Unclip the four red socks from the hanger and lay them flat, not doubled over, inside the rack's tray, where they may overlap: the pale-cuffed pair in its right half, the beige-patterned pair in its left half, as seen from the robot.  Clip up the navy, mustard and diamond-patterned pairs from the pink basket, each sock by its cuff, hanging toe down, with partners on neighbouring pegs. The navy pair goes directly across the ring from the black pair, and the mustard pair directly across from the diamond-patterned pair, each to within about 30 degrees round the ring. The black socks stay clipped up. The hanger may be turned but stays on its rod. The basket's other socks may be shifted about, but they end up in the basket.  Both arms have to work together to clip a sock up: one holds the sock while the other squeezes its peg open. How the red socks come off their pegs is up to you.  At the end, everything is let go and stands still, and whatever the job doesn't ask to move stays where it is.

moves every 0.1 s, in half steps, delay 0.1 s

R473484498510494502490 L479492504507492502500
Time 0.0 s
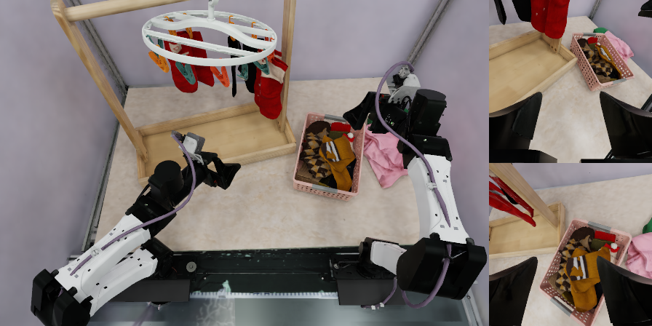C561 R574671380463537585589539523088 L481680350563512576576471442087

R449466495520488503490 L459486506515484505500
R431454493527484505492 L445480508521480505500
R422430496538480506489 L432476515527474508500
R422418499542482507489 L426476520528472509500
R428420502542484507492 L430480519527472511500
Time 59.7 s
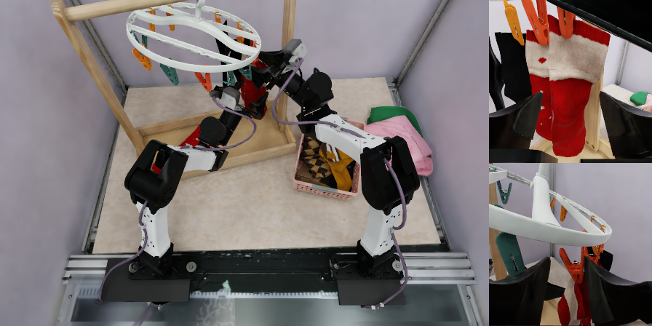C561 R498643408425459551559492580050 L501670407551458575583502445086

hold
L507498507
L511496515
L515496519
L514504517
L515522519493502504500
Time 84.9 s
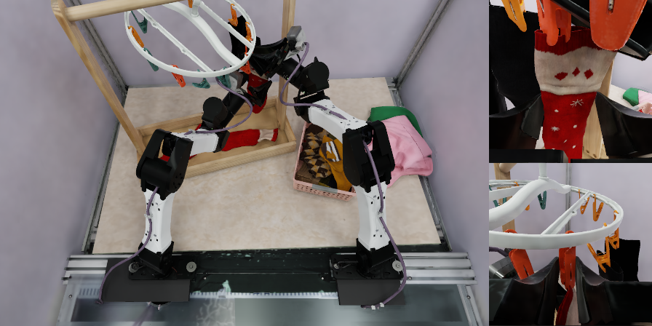C561 R495645418419453534540497592023 L506672420563462568574500432073

R503490500504502502495 L492476497510498496490
R504492502504502502505 L492478497509498497490
R506492500 L492478497507498496490
R506492500 L493480496507498496490
R506492500 L494482497506500497490
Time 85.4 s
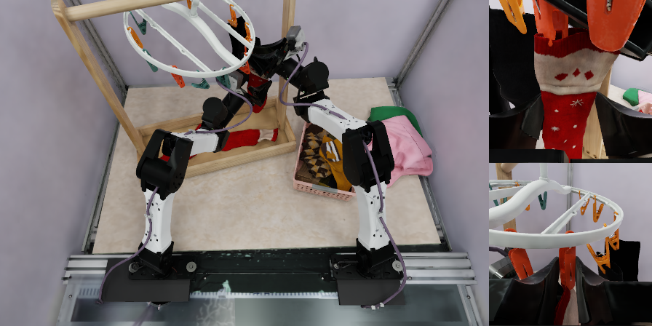C561 R495644417418453533540496592022 L506671419563461567574501432072

R504492502 L497488497
R504494502 L497496500
R504494502
R504494502 L501504501
R504494502 L501504501
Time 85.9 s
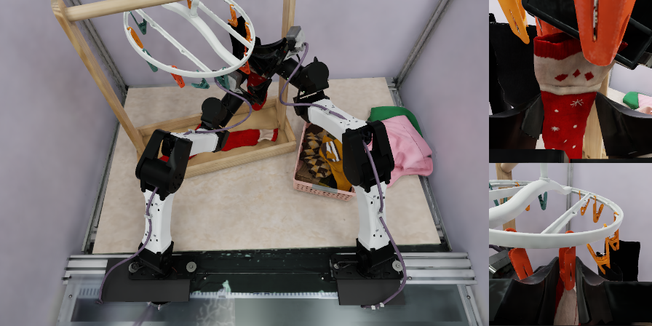C561 R495644417419452533540496592022 L506669419562458566574502432072

R504494502 L501504501
R504494502 L501504501
R504496502 L500504500
R504496502 L501504501
R504496502 L501504501
R503498503 L500504500
R503498503 L500504500
hold
L500504500
L500512500499510499490
L501522499499522499490
L500532500497528500490
L496538504497526500490
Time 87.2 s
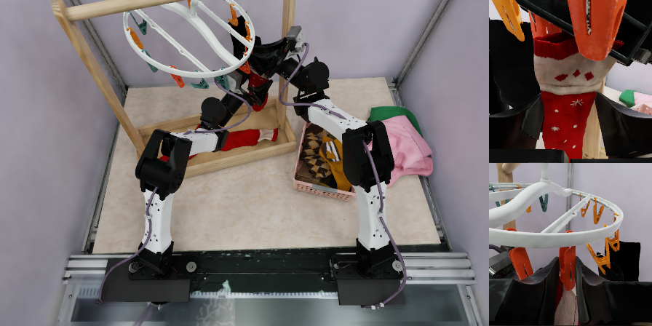C561 R495644417419452533540495592022 L507669417567458562569503427072

L498542507496520501490
L503552506494514503490
L501554507491508503490
L500554508491504503490
L495556510491502503490
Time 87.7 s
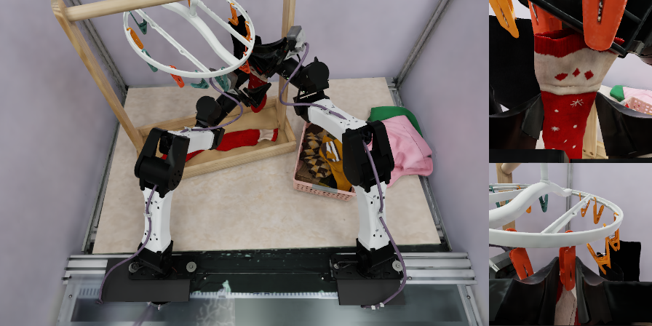C561 R495644417419452533540495591022 L506670416573459555562504422072

L494562511490500504490
L493564512490500504490
L493562512489498502490
L493562512489498502490
L493560512489498502490
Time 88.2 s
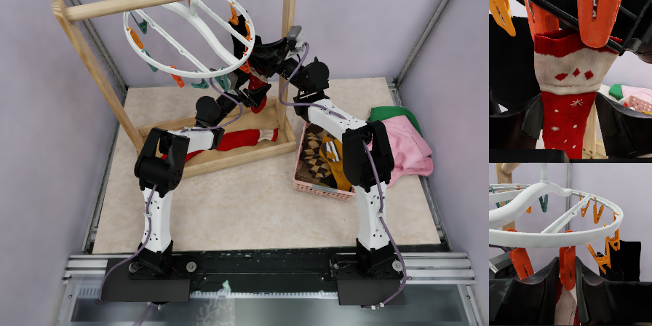C561 R495644417419452533540495591022 L506671416573460555561504421072

L493558512490498501490
L494556514490498501490
L493552512490498501490
L497536508493500501490
L497510503
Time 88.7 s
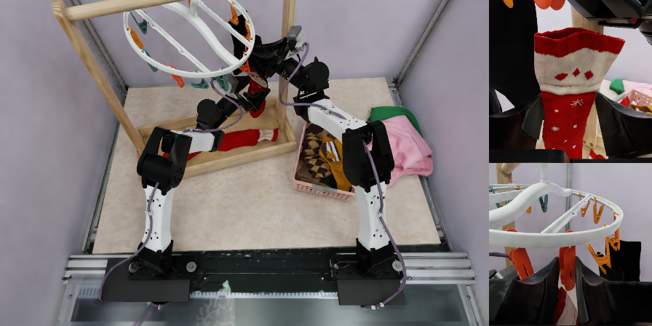C561 R495644417419452533540495591022 L506678417574463557562502421072

L499490499
L500486497
L501488499
L500490500
L500492500
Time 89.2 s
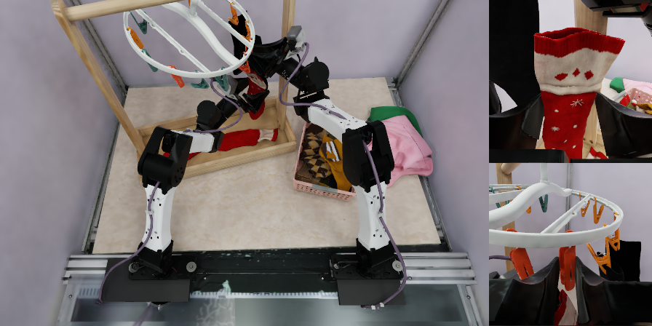C561 R495644417419451533540495591022 L505679418573464557562501421072

L500492500
L500492500
L500492500
L500492500
L475500488498506507490
L450510476494512514490
L426520462491518520490
L436510464491516517490
L443504457491520517490
L451512450488526519490
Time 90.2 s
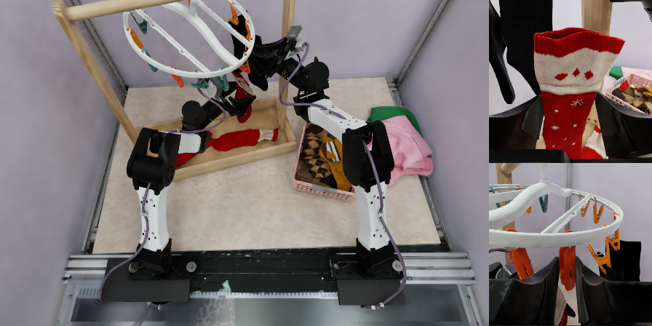C561 R495644417419451533540495591022 L494682415578470555558503419072

L441530443481528523490
L451528453482524519490
L445530453482522519490
L448532447482526522490
L441540440479528525490
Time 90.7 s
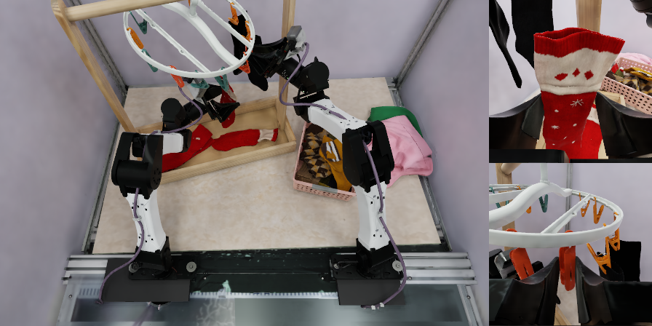C561 R495644417419451533540495591022 L482684409587481546548504412072

L449532452484522521490
L456544453482524525490
L470564451479528530490
L508578462475526537490
L537574479477522540490
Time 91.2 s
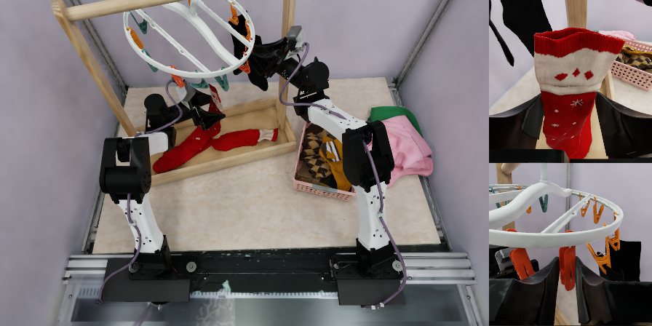C561 R495644417419451533540495591022 L471692403594499535535501406072

L554554488483518535490
R504498496500500500514 L571556485483518538490
R512494492 L581570484480516543490
R513494491500500500496 L568572488480510540490
R513494485496498498492 L568590491476510544490
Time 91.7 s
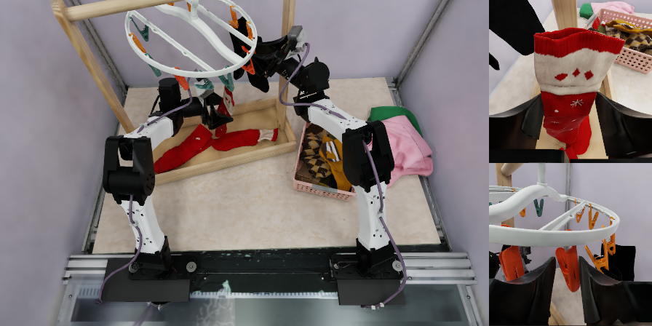C561 R496642417420450533541494591033 L483694405595518526525506403072

R518496484494498497494 L566608485472510549490
R518496484494498497500 L556600486473508544490
R525492480496498496500 L553604481476510550490
R528490477496498496500 L549608473477510554490
R536500471496496496508 L547614478478510562490
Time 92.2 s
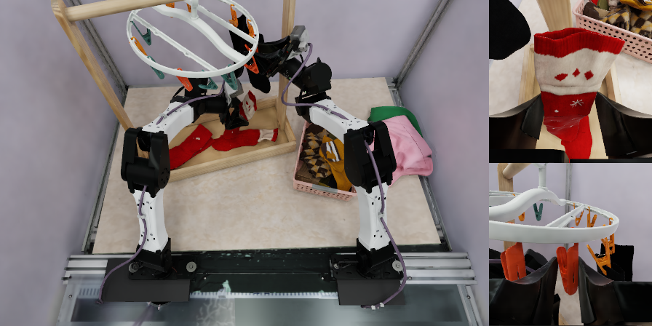C561 R497642416420450533541494591028 L494704407590539520520504402072

R542510469496496496508 L546624473477512566490
R535514473496496496507 L525604465477510552490
R538520462496500496506 L511608462479508545490
R541520448497506494505 L501610460480508540490
R543518446497508494500 L501596472485508533490
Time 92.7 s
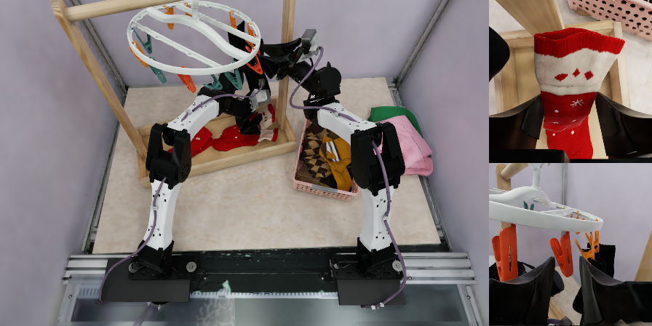C561 R505645414421451537544497590040 L503720406575565512515501401072

R557508444499516496507 L506596478488508531490
R566508441499524496507 L508598471488508528490
R564528440483528488515 L508572471491508522490
R561532443474530484511 L507548472491506517490
R554534449464530479514 L502530476493506512515
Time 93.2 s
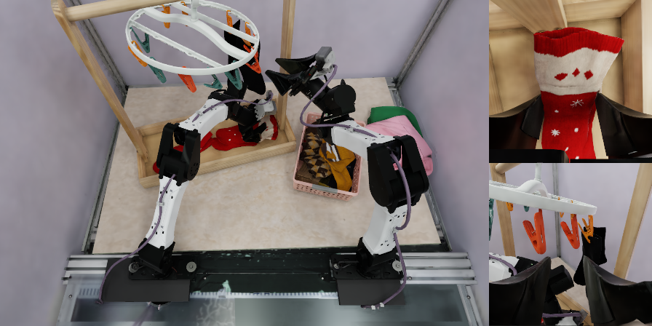C561 R516647403426455550556500583055 L504731406567573511514501401072

R551554455454532477507 L501530475491506511515
R544574465450528476511 L492500471492506500514
R538594473447526476507 L484470468495508489500
R529600478448522477506 L477444467495508480500
R526604475448520477508 L480416450500506470500
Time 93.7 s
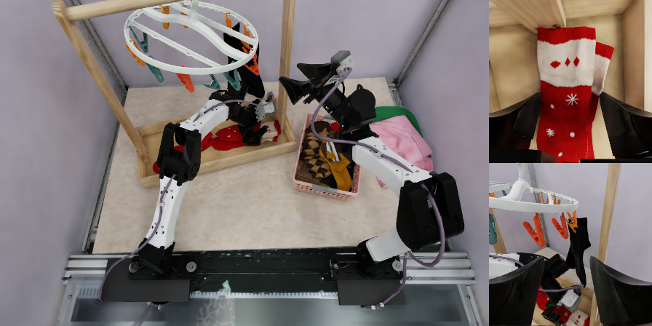C561 R527646396436469570571509569068 L503733403567574507513498401086

R524600467450518476507 L482382454510502461500
R524592461454516477505 L487372451514500457500
R525588457454514477507 L497368450517500454500
R525590457453514479507 L503378448516498452500
R525592457453514479505 L501396442511498454500
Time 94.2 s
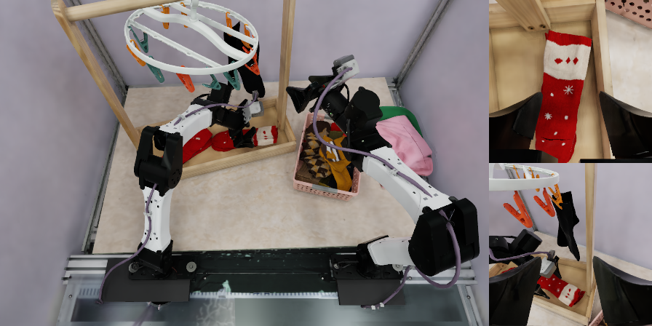C561 R532652392444487582580516557078 L498719395578562512515500401086

R524590456454514480506 L496398440511498454500
R526582454455514479505 L496394443513498455500
R527572453458514482500 L495392442513498455500
R528564451458514482500 L495390439513498455500
R528554451461514482500 L494392438513498455500
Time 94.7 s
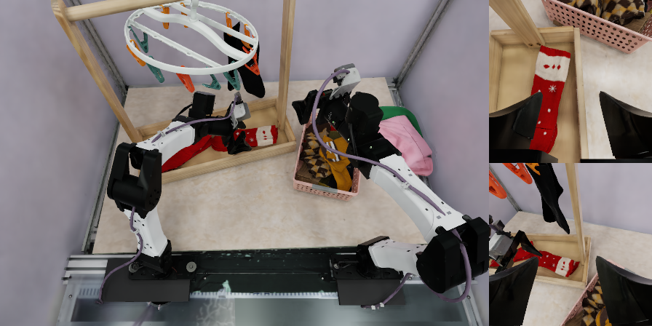C561 R539662386455511589588520542085 L495705384588543519520502402086

R527546450462514483500 L491398437513498455500
R529548449462514486500 L489400436513498458500
R529550449461514487500 L489400436513498458500
R530550447461516487500 L488402435511498459500
R529548446461516487500 L487402433513498458500
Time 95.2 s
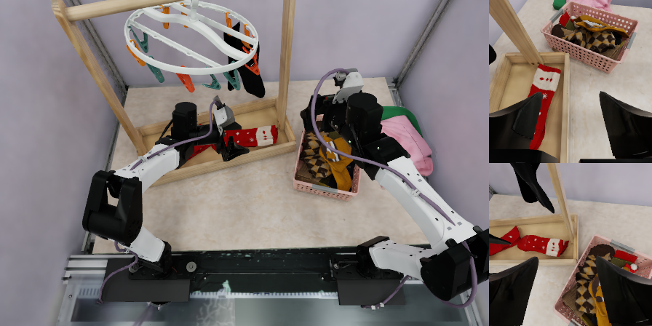C561 R546667380470533589595517526085 L492689372595519526526504404086

R529548446461516487500 L484404433511498459500
R530548444461516490500 L482408434510498461500
R533548444459516489500 L482408434511496462500
R532550443459518489500 L481410433511496462500
R529550443459516489500 L481416433510496464500
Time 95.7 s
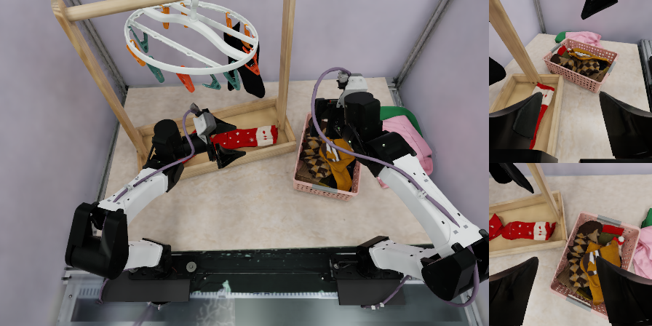C561 R552671373484549585598514511085 L489674360595496530530505405086

R527556444458516487500 L479418437508494462500
R530558444457518489500 L478420438508492462500
R529556446459516489500 L478426444504490463500
R521546453465512492500 L483444461502492470500
R518542455469510493500 L485454470501492475500
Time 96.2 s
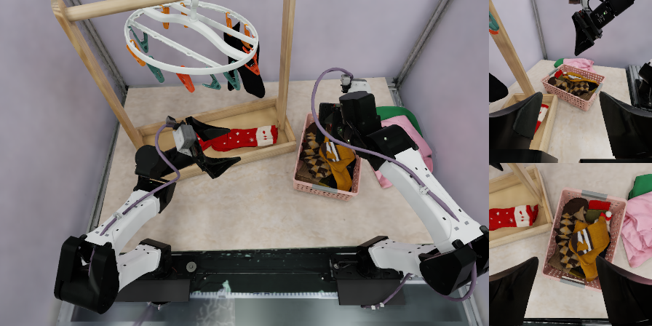C561 R557676368496563578600509498085 L486661349593477530532506406086

R514536459472508493500 L488468478496492479500
R514534462475508494500 L488478478495492480500
R513530464476506495500 L489476477496494481500
R510528466479506495500 L491482481496494484500
R507526469480504497500 L493488487495494486500
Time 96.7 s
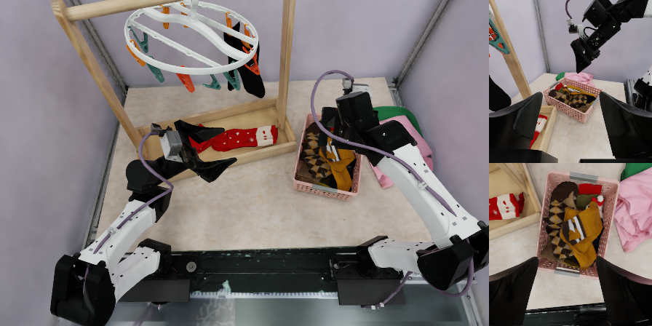C561 R561679364504571570599504490085 L484652344588465531536506407086

R507524472482504498500 L495494491493494487500
R507524472482502498500 L496496493495496489500
R507522472482502498500 L495496494495496489500
R505522473483502497500 L495496494493496490500
R505520476484502498500 L496500496495496491500
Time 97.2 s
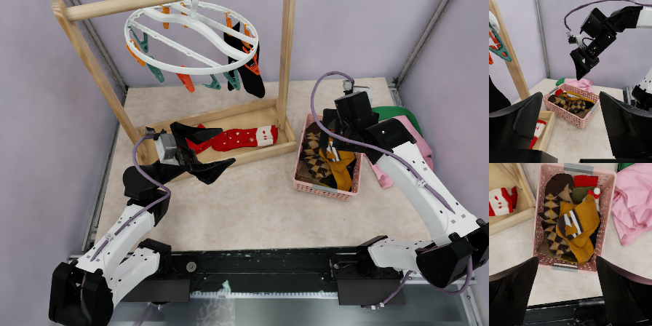C561 R561680362506574567599502488085 L483650342586461532537505407086

R504518477487500498500 L497504497493496493500
R502516479489500500500 L499510501492496494500
R501514480489500500500 L498514504490496495500
R501514480489500500500 L498514504492496497500
R501514483490498501500 L498514504492496497500
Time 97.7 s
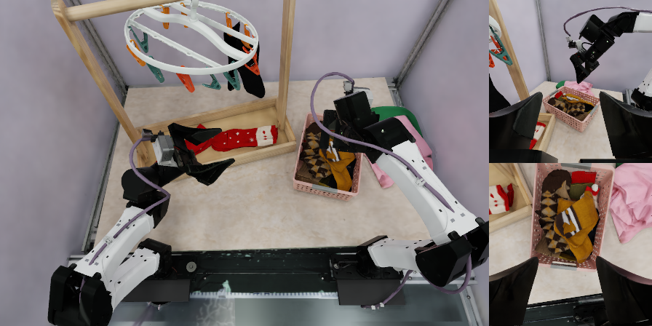C561 R562680361508575566599501487085 L483648341585459532537505407086

R499512487493498501500 L501514504493498498500
R496508493 L501510504493498498500
R495506494 L501506504
R494504497 L500504503
R496504498 L500504503
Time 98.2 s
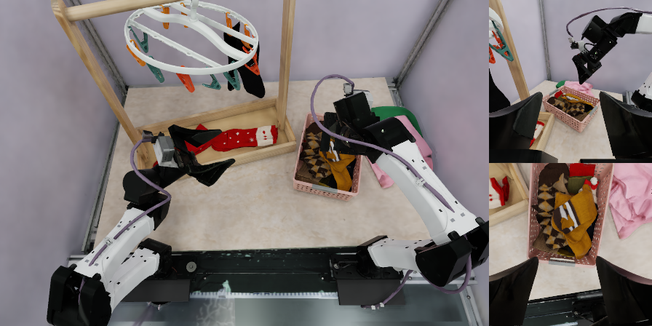C561 R562682360508577563599500487085 L483649341584458535539502408086

R497504500
hold
hold
hold
hold
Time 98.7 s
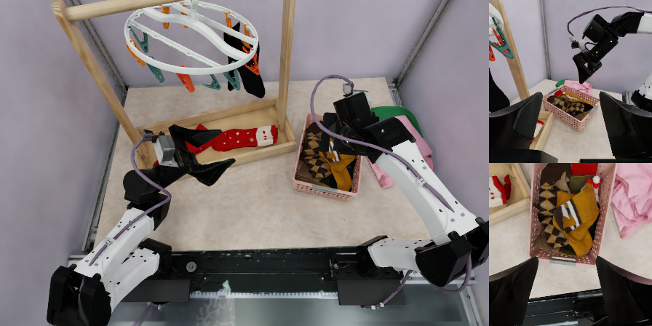C561 R562682359507578563599501488085 L483650342584459535539501408086

R505508506497486491500
R508514512496472484500
R509520516494458476500
R511524520494450473500
R509526524492444471500
R508524526494442470500
R506524527494442470500
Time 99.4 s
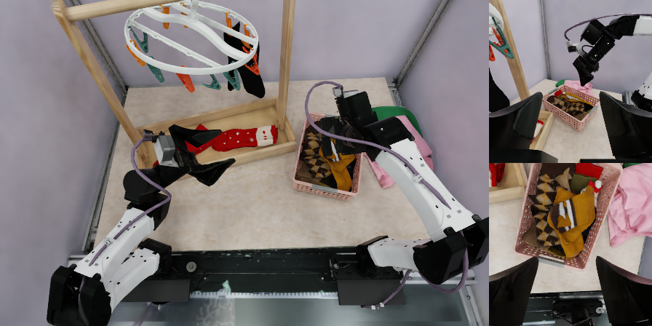C561 R565685361502580559599489512085 L483650342584459535539501408086

R506522527494440470500
R506522527494440470500
R509524527494440470500
R508524526495440472500
R508524526495440472500
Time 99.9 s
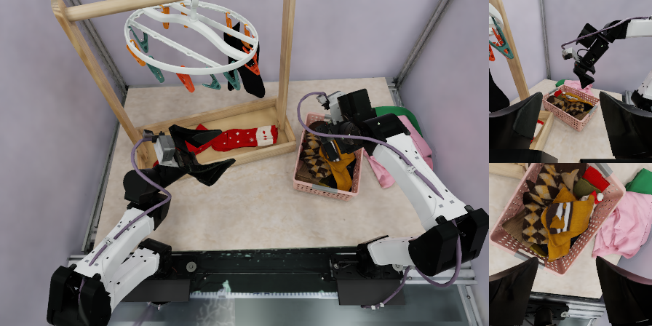C561 R566689365497583555589476540085 L483650342584459535539501408086

R508524526495440472500
R508522526495440472500
R508524526492440471500
R508524526492440471500
R508524526492440471500
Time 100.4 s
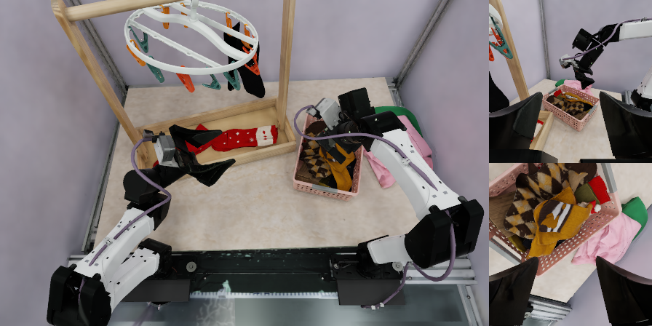C561 R569693369494587549564466569085 L483650341584459535539501408086

R508520526494440473500
R509518524494440473500
R509518524494440473500
R509518524494440473500
R508518523494440473500
